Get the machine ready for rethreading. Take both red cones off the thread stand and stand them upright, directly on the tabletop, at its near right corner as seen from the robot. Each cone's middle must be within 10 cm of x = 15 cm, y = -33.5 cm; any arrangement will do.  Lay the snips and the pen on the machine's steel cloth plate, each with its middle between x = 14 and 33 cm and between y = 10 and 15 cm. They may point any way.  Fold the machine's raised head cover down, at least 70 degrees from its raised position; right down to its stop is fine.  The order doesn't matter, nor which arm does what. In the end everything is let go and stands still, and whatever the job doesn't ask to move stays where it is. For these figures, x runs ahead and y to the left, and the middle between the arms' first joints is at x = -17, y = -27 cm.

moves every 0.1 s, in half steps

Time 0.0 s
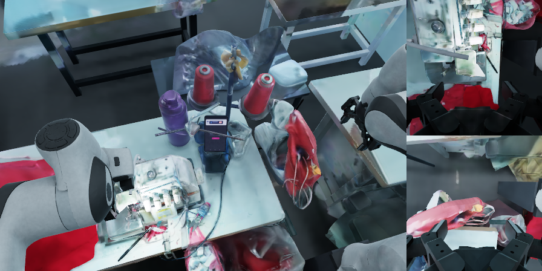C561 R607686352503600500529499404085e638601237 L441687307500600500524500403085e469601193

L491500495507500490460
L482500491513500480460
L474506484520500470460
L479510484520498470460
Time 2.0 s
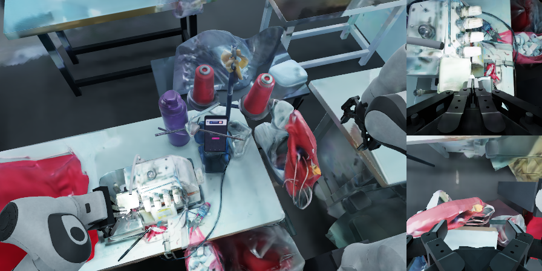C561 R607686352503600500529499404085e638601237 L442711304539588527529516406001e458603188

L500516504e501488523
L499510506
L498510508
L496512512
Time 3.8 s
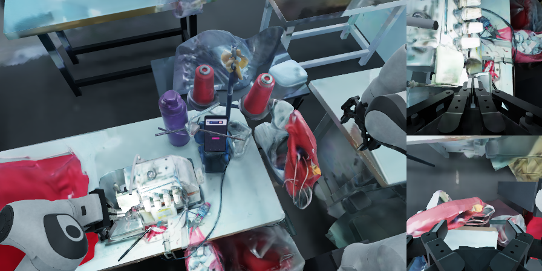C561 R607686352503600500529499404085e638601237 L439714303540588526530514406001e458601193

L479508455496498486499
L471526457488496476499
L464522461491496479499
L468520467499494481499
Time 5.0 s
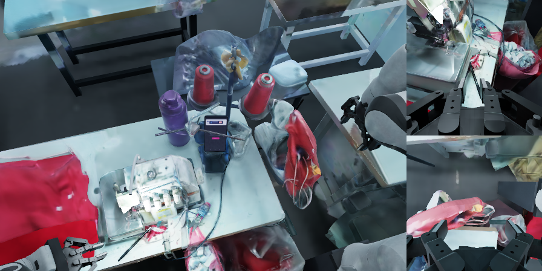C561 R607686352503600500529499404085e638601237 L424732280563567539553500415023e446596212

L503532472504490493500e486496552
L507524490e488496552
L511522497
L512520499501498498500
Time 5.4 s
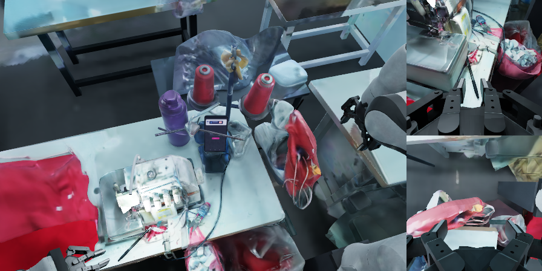C561 R607686352503600500529499404085e638601237 L425738277563565542556500417023e443595222

L510516498
L509514496
L511514497501498498500
L510512498
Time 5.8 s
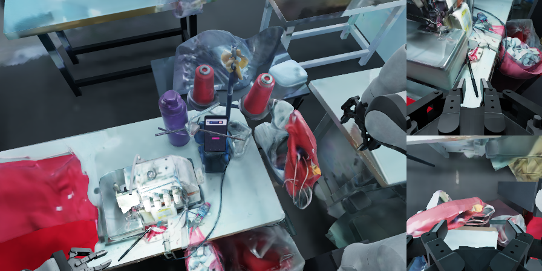C561 R607686352503600500529499404085e638601237 L426741277562565544557501418023e442596228

L511512497
L508508498
L507502499
L506496501
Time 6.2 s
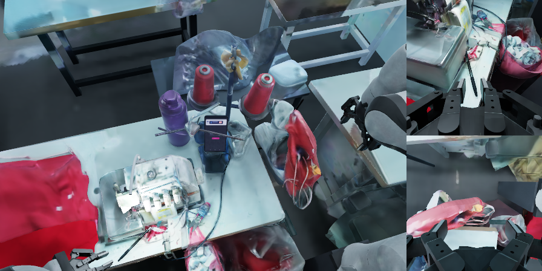C561 R607686352503600500529499404085e638601237 L426743276562565544557501418023e441596232

L507496499
L507496499
L507498499
L504498500
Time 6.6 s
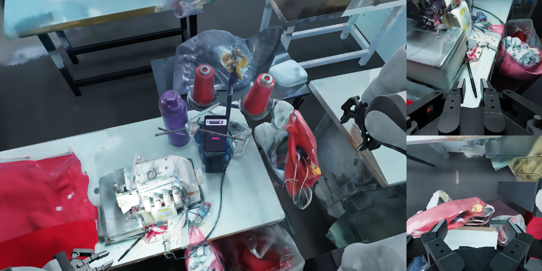C561 R607686352503600500529499404085e638601237 L426742277562565544557501418023e441596232

hold
hold
hold
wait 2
L509522505499498497500
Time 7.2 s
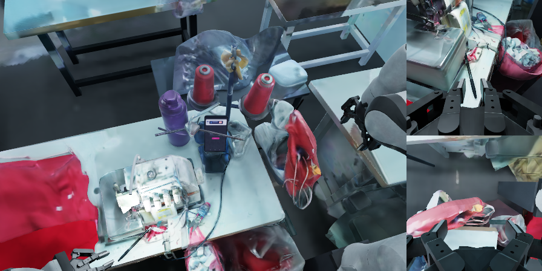C561 R607686352503600500529499404085e638601237 L427742277563564545558500418023e441597234

L517542511
L519558515
L515548519
L506534514
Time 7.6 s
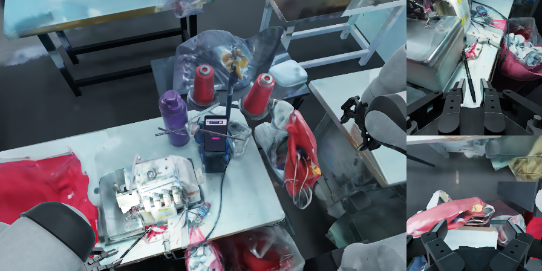C561 R607686352503600500529499404085e638601237 L431752279563564544558499418023e440602255

L502520505
L503518506
L504516509
L504520505
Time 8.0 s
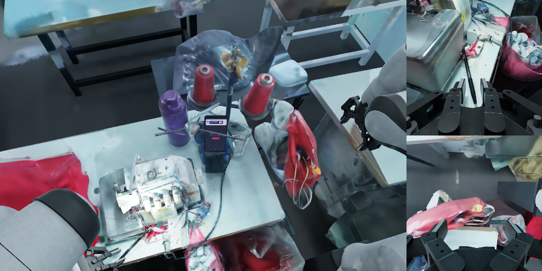C561 R607686352503600500529499404085e638601237 L432755280563564544558499419023e439604260

L503518504
L502516505
L502516505
L503516504
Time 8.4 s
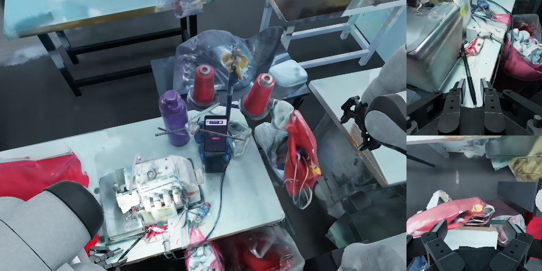C561 R607686352503600500529499404085e638601237 L433758281563564544558499418023e439607265

L503514504
L501508503502498501476
L497504501502498501476
L497502501502500501479
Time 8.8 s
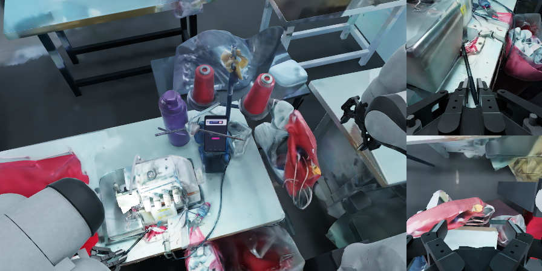C561 R607686352503600500529499404085e638601237 L434759281563564545559500419010e438608267

L500502500499500502488
L500502500499500502492
L500502500499500502492
L500500500500500500492
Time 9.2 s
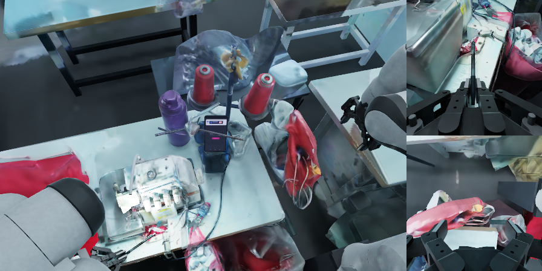C561 R607686352503600500529499404085e638601237 L434759281562564545559500419008e438608267

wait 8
L487470495502504501492
L474440489503506499492
L457416491508516498492
L454416489514528496492
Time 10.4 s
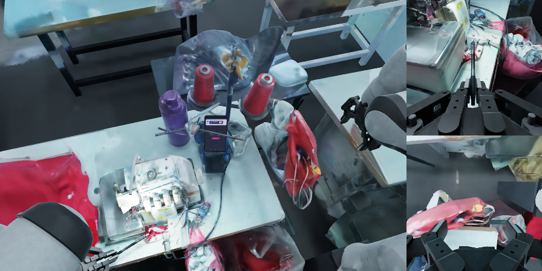C561 R607686352503600500529499404085e638601237 L428747280567562542551504414008e439601253

L452426501512534495492
L453430511509536496492
L458430523504536500492
L459426530501538503492
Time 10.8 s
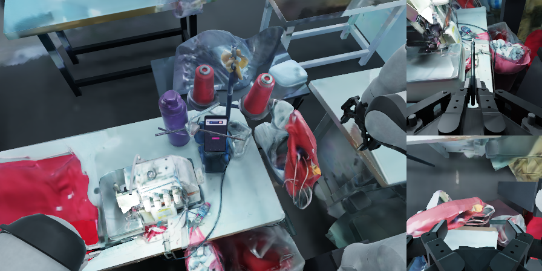C561 R607686352503600500529499404085e638601237 L419735282576558529529509405008e439600249

L465432549500538504492
L471442559500536504492
L481470565502536505492
L489488564503536506492
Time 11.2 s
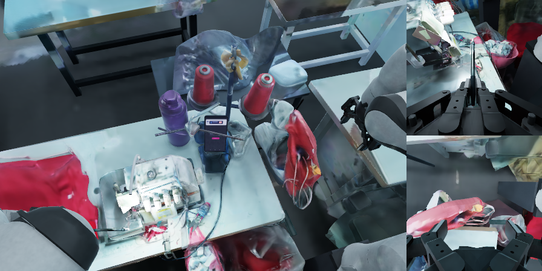C561 R607686352503600500529499404085e638601237 L414723295579561506498512401008e442601254

L498514560503536506492
L502524551503532504492
L502520530502520501492
L502520517503510499492
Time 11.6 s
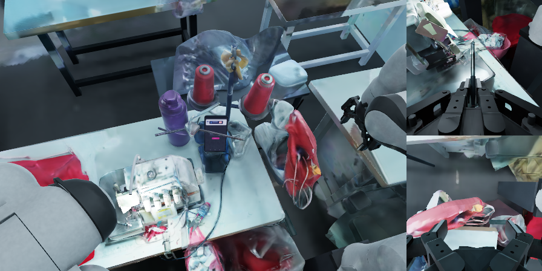C561 R607686352503600500529499404085e638601237 L415727304577563491478513403008e443606266

L505518507503506499492
L509524509
L505524512499504502492
L502514510
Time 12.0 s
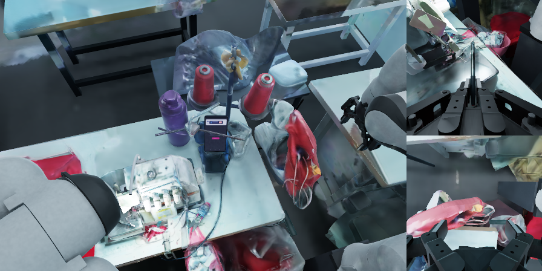C561 R607686352503600500529499404085e638601237 L417731306577563489475513404008e443608270

L500510504e491502500
L502514501e489502499
L501516498
L503514499
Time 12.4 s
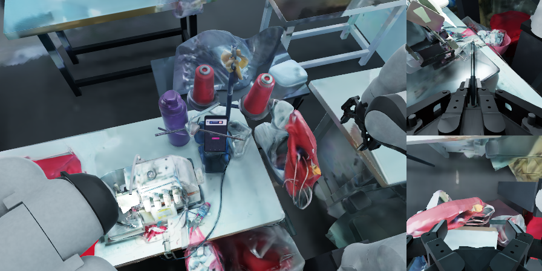C561 R607686352503600500529499404085e638601237 L417733306577563489475513404008e442609270

L501512503
L501508503
hold
hold
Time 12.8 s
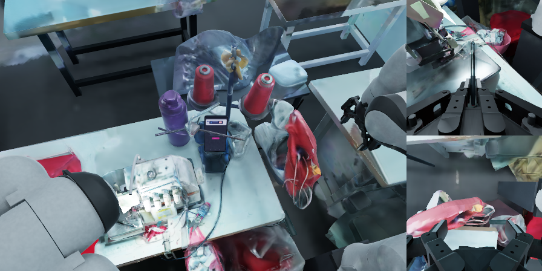C561 R607686352503600500529499404085e638601237 L418735306577563488475513404008e442610271

hold
hold
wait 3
L500500500500502500516
L500500500500502500516
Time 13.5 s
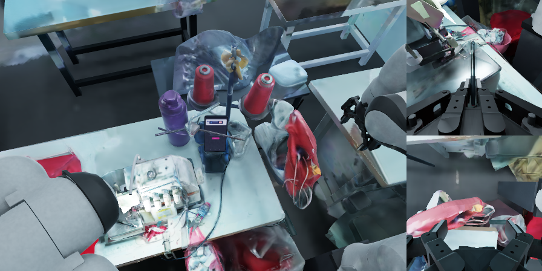C561 R607686352503600500529499404085e638601237 L418735306576563489475514404008e442610271

L498500499500500500516
L498500499500500500508
hold
hold
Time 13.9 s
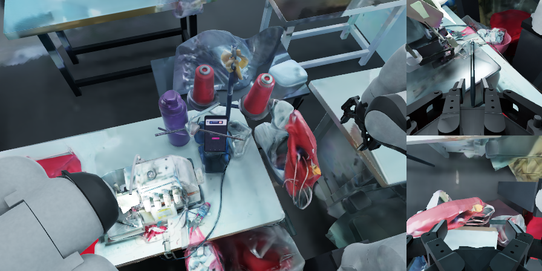C561 R607686352503600500529499404085e638601237 L417735306576563489474514404024e442610271

hold
hold
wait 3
L489478499
L480456499
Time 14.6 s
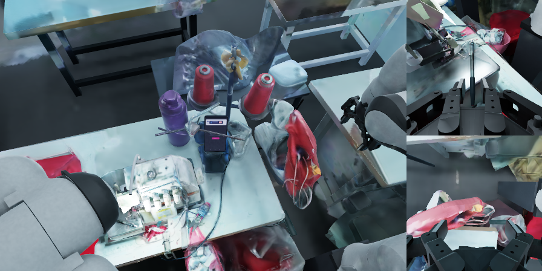C561 R607686352503600500529499404085e638601237 L416733306576564488474514404024e442609270

L472430497
L472426492
L475436491
L479446493
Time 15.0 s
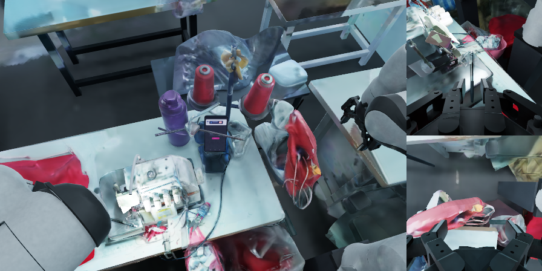C561 R607686352503600500529499404085e638601237 L410719305576564489474514404024e441605263

L492472498
L500492500
L503504499
hold
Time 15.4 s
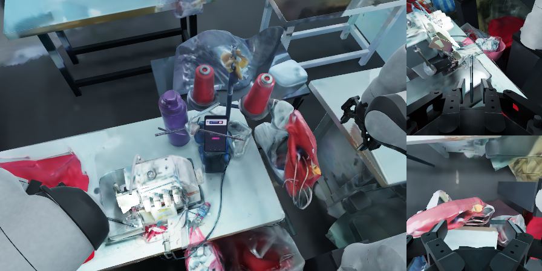C561 R607686352503600500529499404085e638601237 L410716305576563488474514404024e442604262

hold
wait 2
L516490525500498500505
L531476548499496502505
L527476544
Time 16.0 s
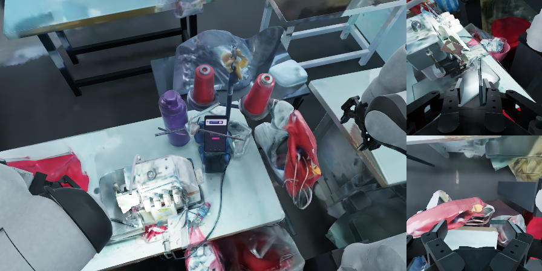C561 R607686352503600500529499404085e638601237 L413715309576564489475513404029e443604261

L523476537499498502518
L525476538499494502518
L535470553499494502515
L538468556498496504524
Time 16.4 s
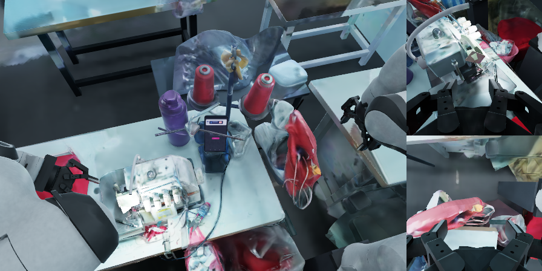C561 R607686352503600500529499404085e638601237 L420708320575565491478512403048e445602259

L534474552496496503517
L532472551498496504516
L535470553499494502525
L535470553499492502518
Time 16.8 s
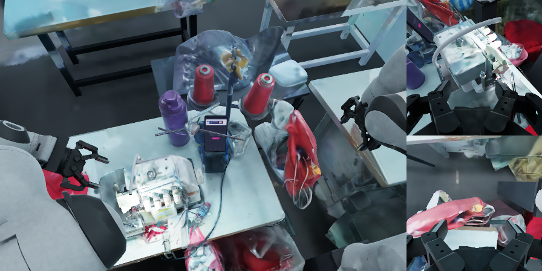C561 R607686352503600500529499404085e638601237 L426703330575566492480511403066e448602259

L535474550498494504516
L535472553498494504511
L537472554496494503500
L533474549496494503500
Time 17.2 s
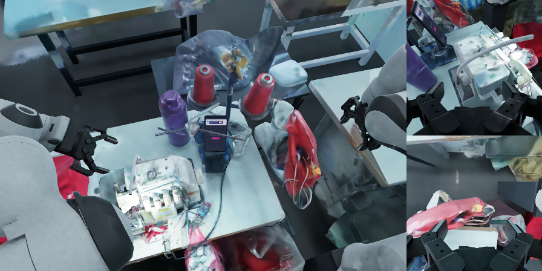C561 R607686352503600500529499404085e638601237 L434697342573568495485508401085e450601259

L535476550498494504500
L537476554498492504500
L535476553498492504500
L535474553498490504500
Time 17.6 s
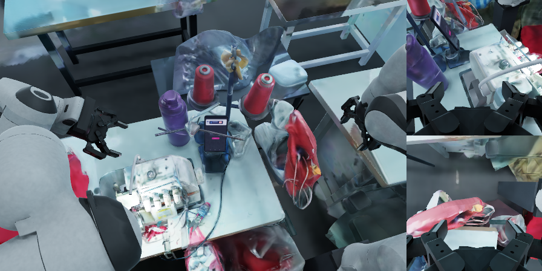C561 R607686352503600500529499404085e638601237 L441693352572569497489507401085e452601260

L535476553498490504500
L539478550498490504500
L538478552497490505500
L538476552497488505500
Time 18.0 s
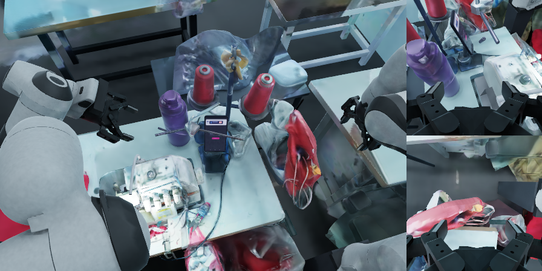C561 R607686352503600500529499404085e638601237 L450688364570572503498505400085e455602261

L536474551498488504500
L539474550498490504500
L536476551498488504500
L538476552498488504500
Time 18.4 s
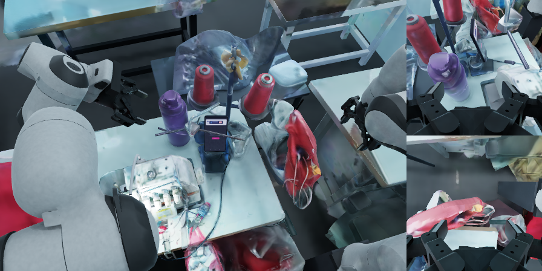C561 R607686352503600500529499404085e638601237 L459682375567574508507504400085e457602263

L539476550500488504500
L540476553500488504500
L538478552500488504500
L541484551498490504500
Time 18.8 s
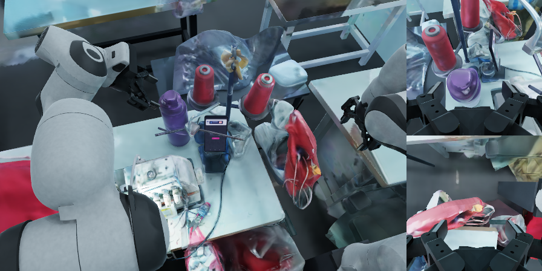C561 R607686352503600500529499404085e638601237 L467678385564576513515504401085e460604265

L543488552498488504500
L543486552500488504500e507510517
L544492553500488504500e507512517
L541496551500488504500
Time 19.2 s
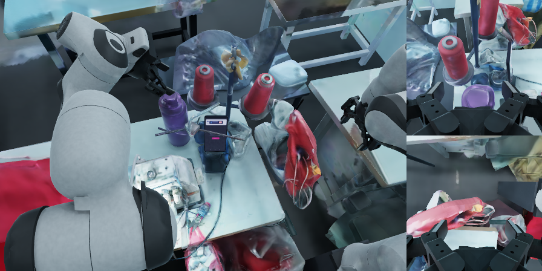C561 R607686352503600500529499404085e638601237 L476676395561577518522505403085e462606268

L541502551500490504500
L548506550501490503500
L544508546499490502500
L536510539499492502500
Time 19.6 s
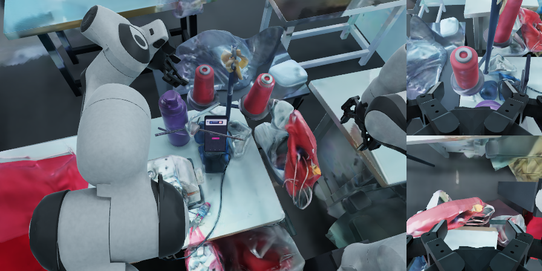C561 R607686352503600500529499404085e638601237 L485677405558579522530505405085e466610274

L527506530499494502500
L520508522
L517512516
L516512513500498500500
